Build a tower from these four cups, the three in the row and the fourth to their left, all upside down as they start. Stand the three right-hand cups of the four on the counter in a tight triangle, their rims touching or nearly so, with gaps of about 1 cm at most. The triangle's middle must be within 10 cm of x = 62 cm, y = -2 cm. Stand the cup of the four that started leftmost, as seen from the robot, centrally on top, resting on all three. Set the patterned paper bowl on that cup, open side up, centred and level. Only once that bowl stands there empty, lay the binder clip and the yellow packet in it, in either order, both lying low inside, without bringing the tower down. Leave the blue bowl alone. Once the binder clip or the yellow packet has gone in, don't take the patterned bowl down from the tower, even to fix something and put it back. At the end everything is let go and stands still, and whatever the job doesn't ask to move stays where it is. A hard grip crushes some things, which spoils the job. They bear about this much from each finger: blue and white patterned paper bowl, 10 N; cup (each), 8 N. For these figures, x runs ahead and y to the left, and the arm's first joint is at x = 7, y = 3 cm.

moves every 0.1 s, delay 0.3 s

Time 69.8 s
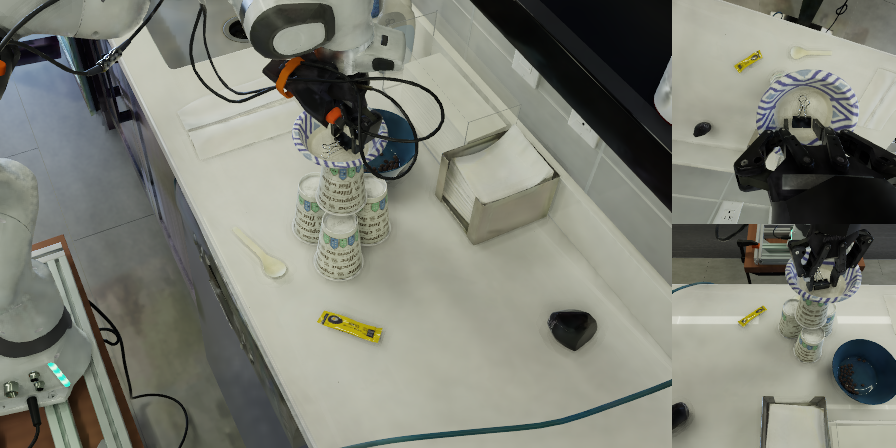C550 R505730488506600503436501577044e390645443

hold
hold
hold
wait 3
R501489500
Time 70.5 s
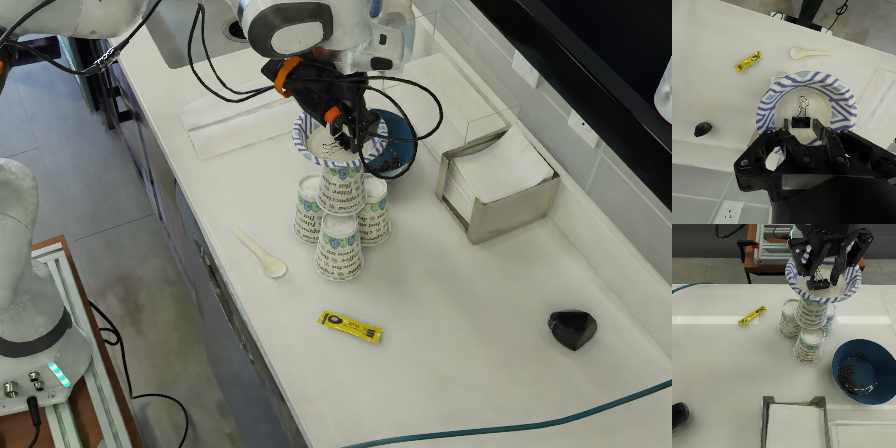C550 R505730488506600503436501577044e389645442

R501479500
R501464492500504500506
R501452483499507501506
R501458469499511501500
R502468459499514501500
R502480453500515502500
R500489465500511502500
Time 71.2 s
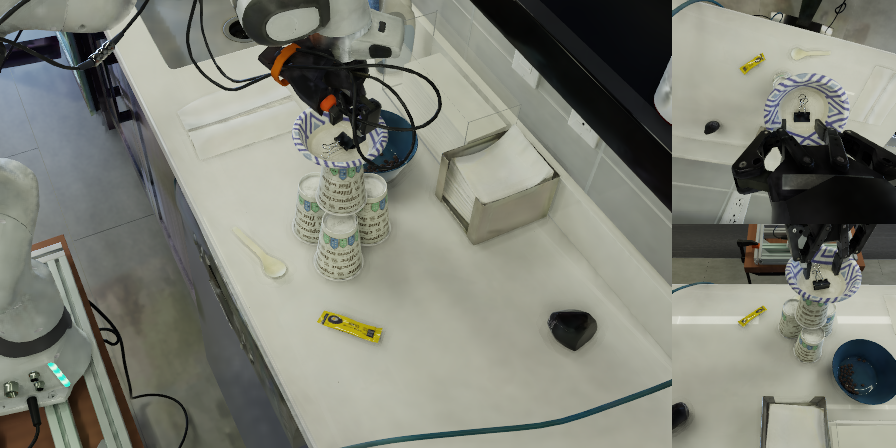C550 R505719485509600503441503580050e386645442

R499496465500512502500
R498501463500513502500
R497503457500514502500
R496503466500511501500
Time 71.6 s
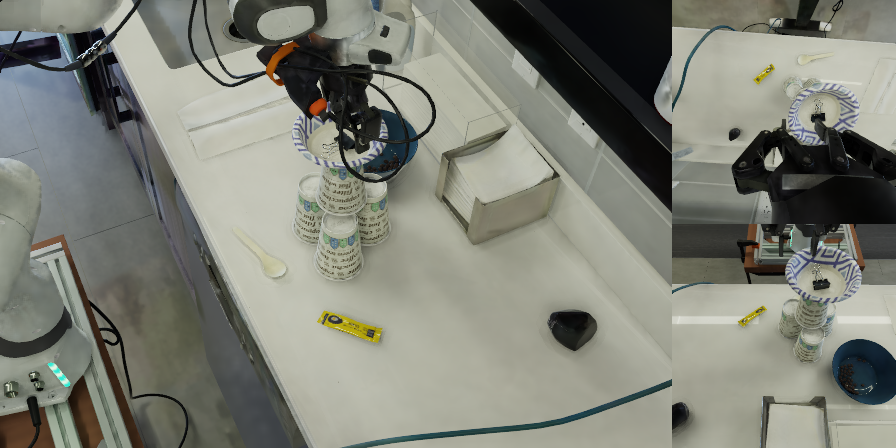C550 R507714472510599502452503588050e383644441

R496509466500511501500
R496516467500512500500
R498522463500514499500
R498519471500511499500
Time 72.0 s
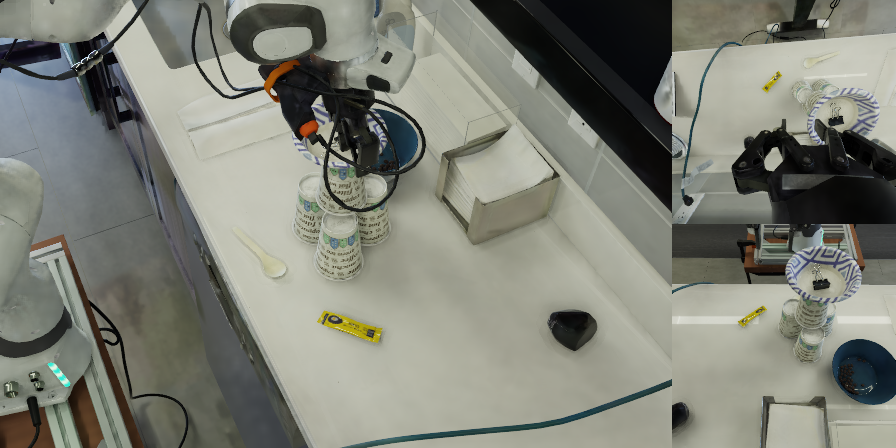C550 R507716461509600500464503593050e382644440

R498524474500511499500
R498529477500513499500
R497536476500515498500
R497528481500511499500
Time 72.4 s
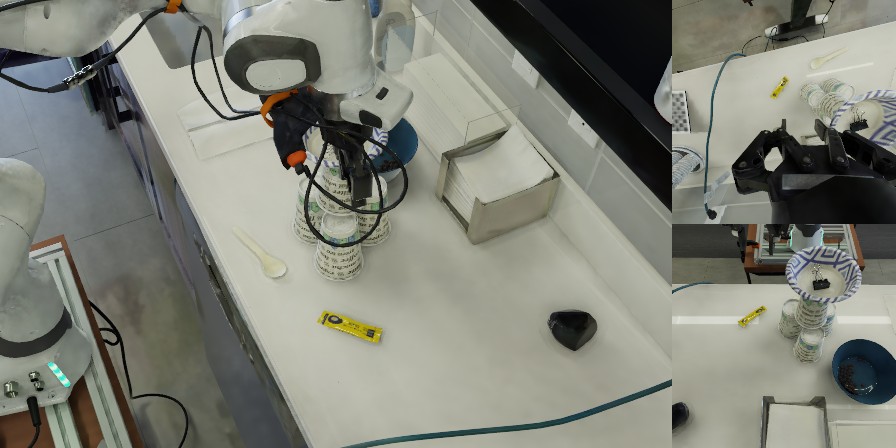C550 R507722451510599499476503597050e380644439

R497532484500511499500
R497534486501512499500
R498541486501514498500
R498533489500511499500
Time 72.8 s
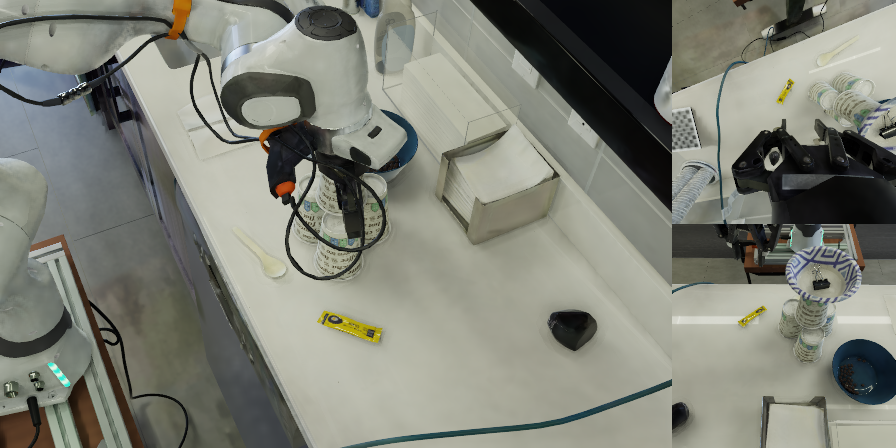C550 R506732445511599498489503599050e380644439

R499536491500512499500
R501539493501513499500
R502545493501514499500
R502537494501511499500
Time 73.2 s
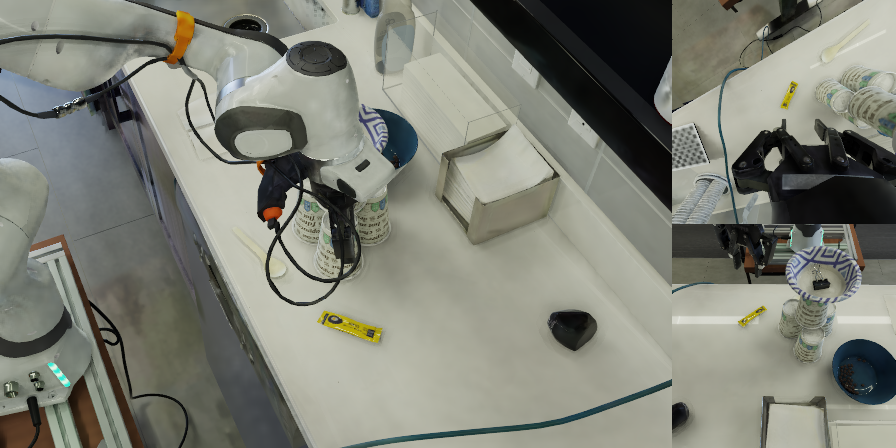C550 R505742442513599497502503600050e381644439

R503539496500511499500
R503539497500512499500
R503541498501513499500
R503538499501511500500
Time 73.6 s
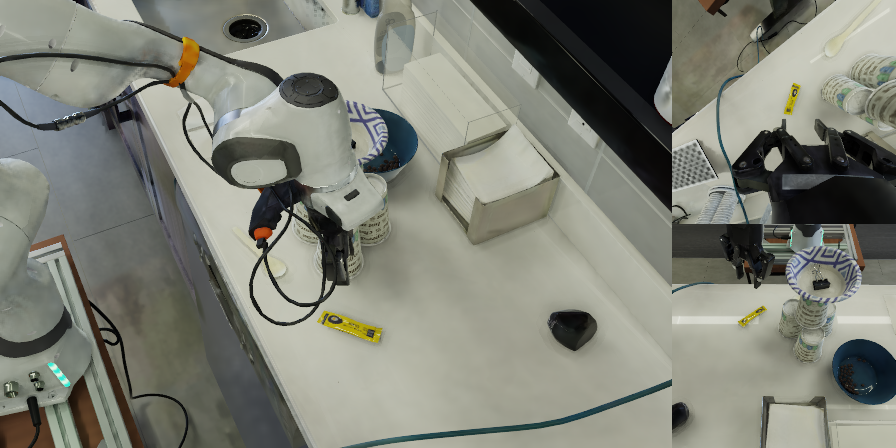C550 R504753440515599496515502599050e384644439

R504533499501509500500
R505528499500508500500
R505523499500507500500
R505520500500506500500
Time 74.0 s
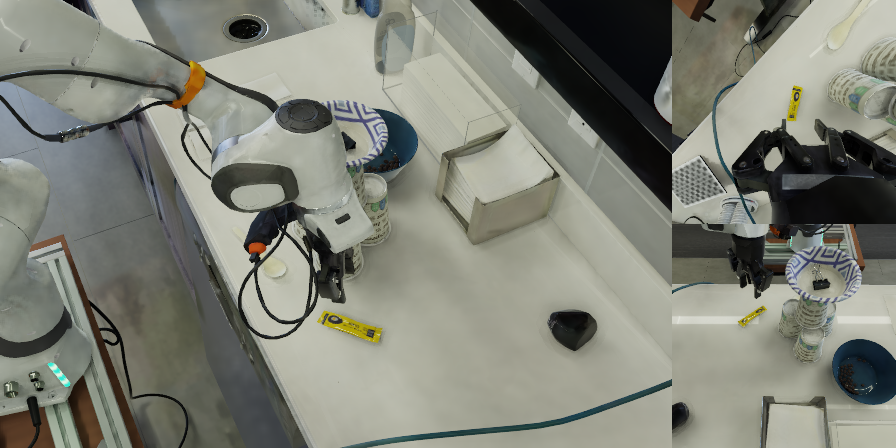C550 R504764439516599495527501596050e388645438

R505517500501505500500
R505516500501504500500
R504515499500504501500
R504515499500503501500
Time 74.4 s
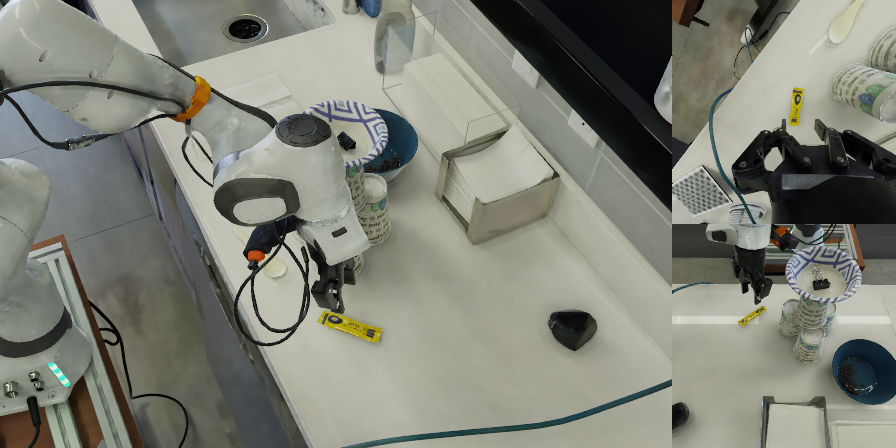C550 R504769439517598494533500594050e392645438

R504514500500503501500
R504511500
R504509500
R504506500
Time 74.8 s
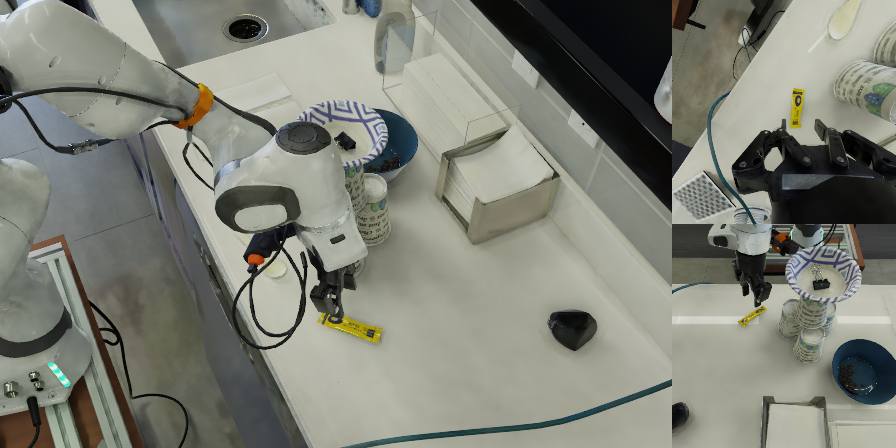C550 R505772439517598494536500593050e394645438

R504505500
R504505500
R504505500
R504504500
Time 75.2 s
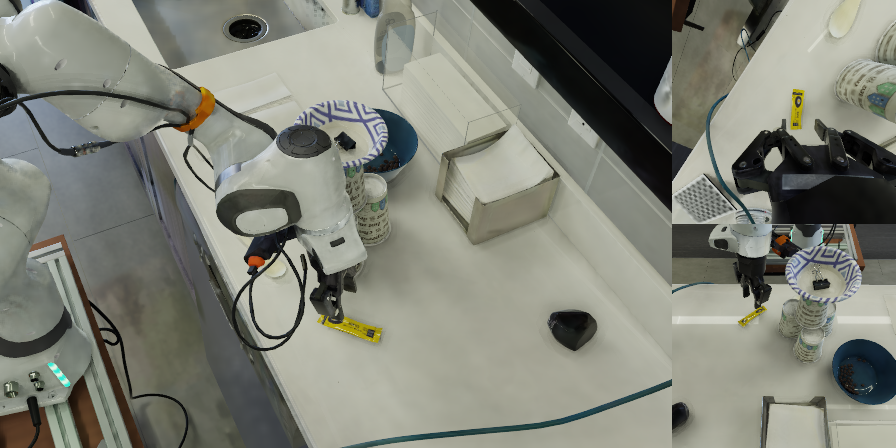C550 R505773439517598494537500593050e395646437

R504503500
R505501500
R504499500
R503499500
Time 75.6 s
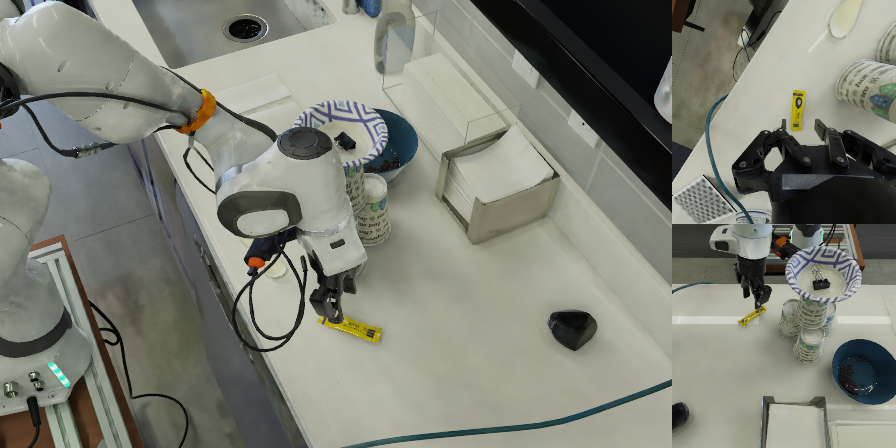C550 R504774439516599494537500593050e396646437

hold
hold
hold
hold
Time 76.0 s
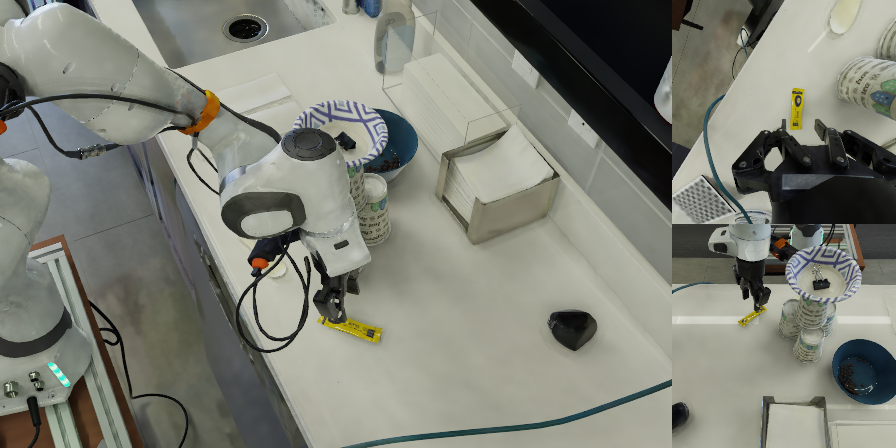C550 R506774439516599494537500593050e397646437

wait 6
R500509499
R503519499500498500500
R506529499500497500500
R509536499501496499500
R510534499
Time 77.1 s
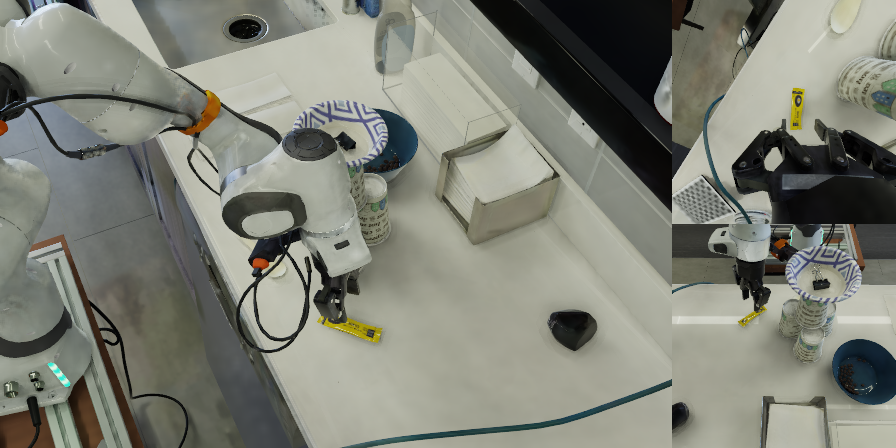C550 R505775439515599493537501593050e399646437

R510530499
R510522498
R510516498
R509510498
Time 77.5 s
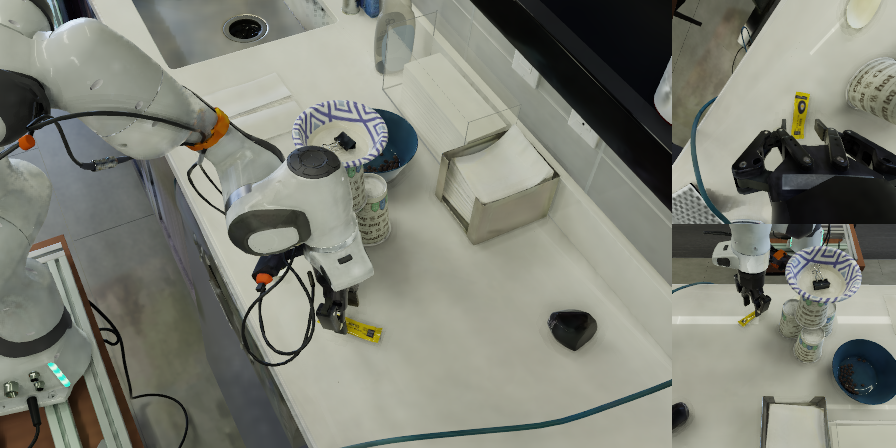C550 R506785439514599494533501594050e405648436

R508505498
R506503498
R506501499
R505501498500501498460
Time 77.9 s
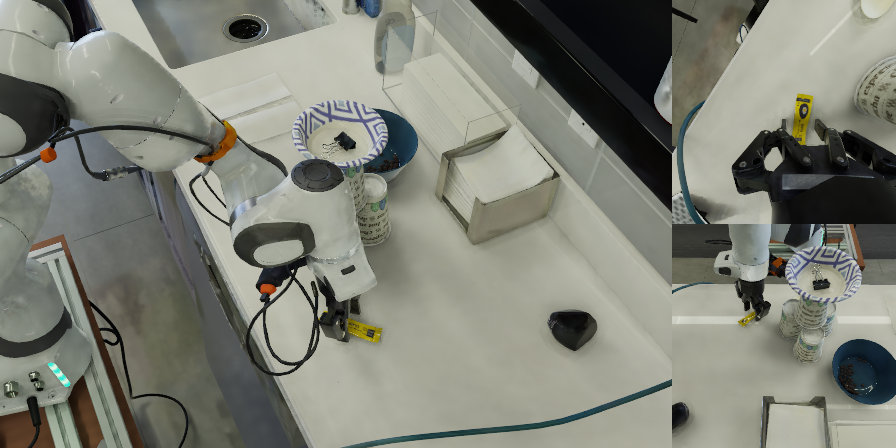C550 R507789439514599494533501594050e409650435

R505501498500501498460
R504501499500500498460
R503502501500500499462
R501501502500500499471
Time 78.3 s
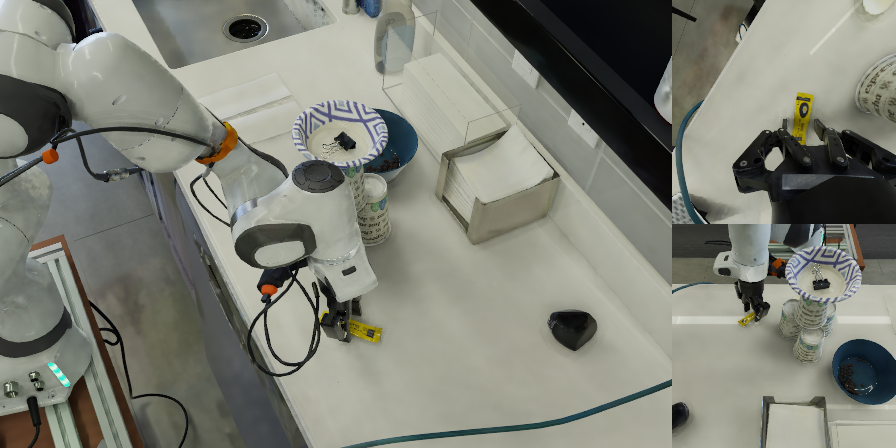C550 R508789438515599494534500594038e409650435

R500502502500500500473
R500502502500500500474
R499502501500500500475
R499502501500500500475
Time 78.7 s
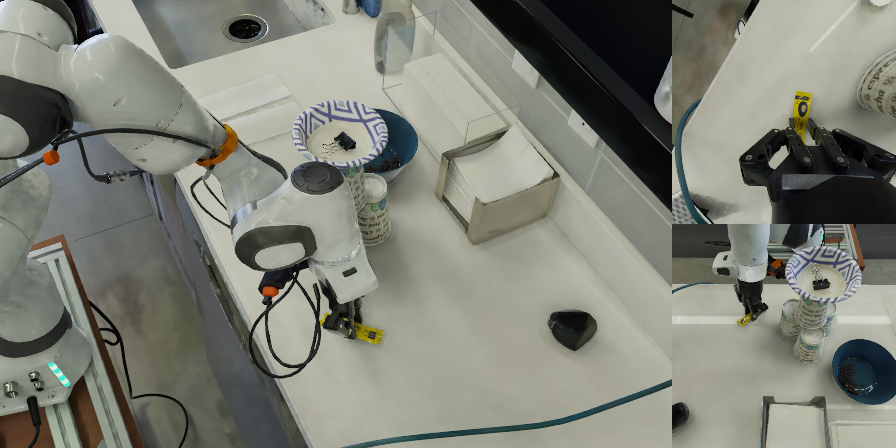C550 R509789438516598494534500594025e410650435

hold
hold
R499501500
R499501500
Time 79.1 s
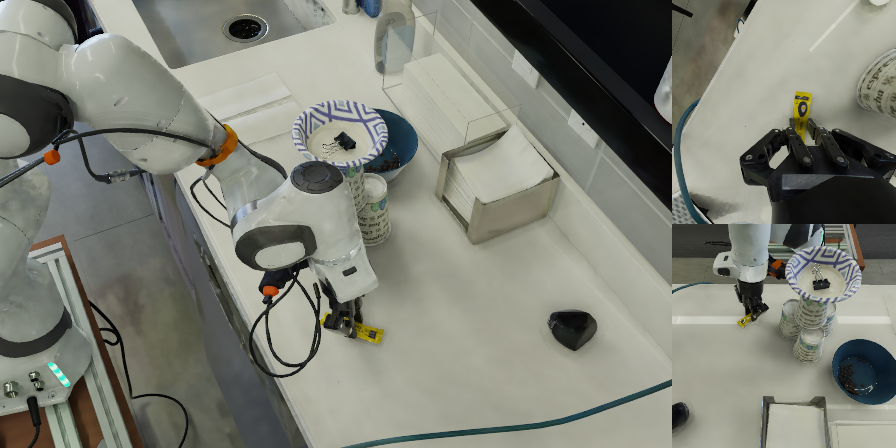C550 R509789438517598494534500594024e409650435

R498501500
R498501500
R498501500
R498502500
R497494500
R496486501
R493471501
R491456502
R490450503
R489449503
R490461503
R490473503
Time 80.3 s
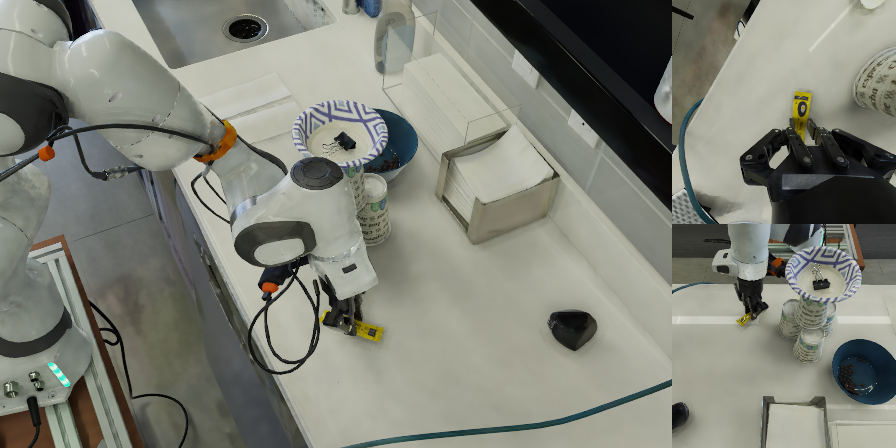C550 R509784438517598494535500594024e406649435

R490483502
R491488502
R491488502
R492488502
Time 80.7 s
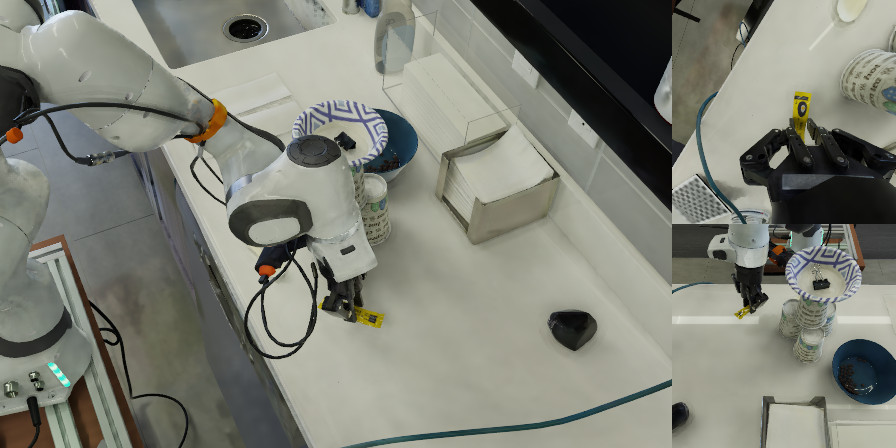C550 R508777439517598493535500594024e400647436

R493488501
R495490500
R496494499
R498498498
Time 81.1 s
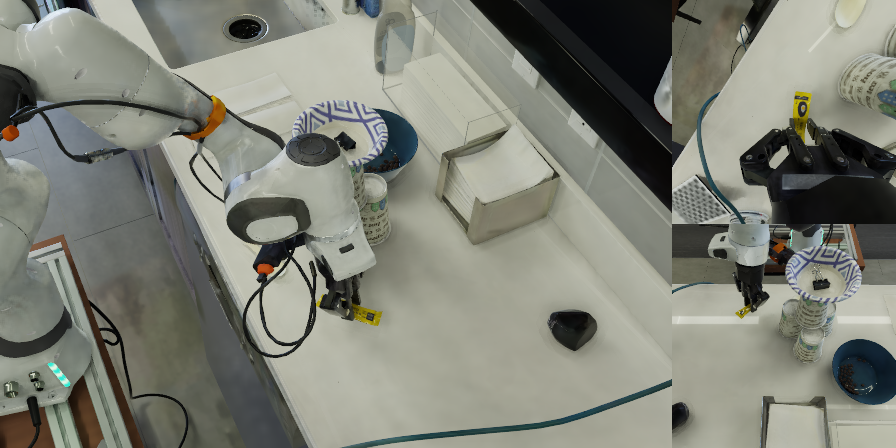C550 R507775439516598494534500594024e399646437

R500501498
R501503499
R502503500
R503502501
